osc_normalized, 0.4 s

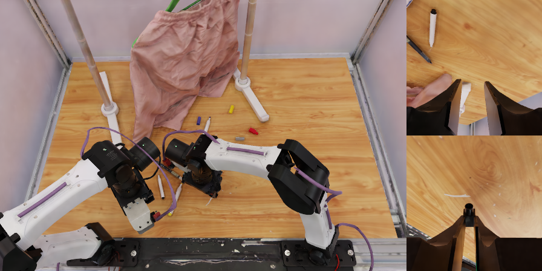R 172 -7 44, 3 4 -100, 87 -49 1, 12. L 148 213 142, 1 -2 -100, -53 85 -2, 30. Camera -171 -9 979, 50 3 -86, 0 -100 -3

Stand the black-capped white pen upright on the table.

[0.125, -0.112, 0.013, 0.057, -0.095, -0.119, 1.00, 0.108, -0.242, -0.215, 0.056, 0.032, -0.224, 0.32]
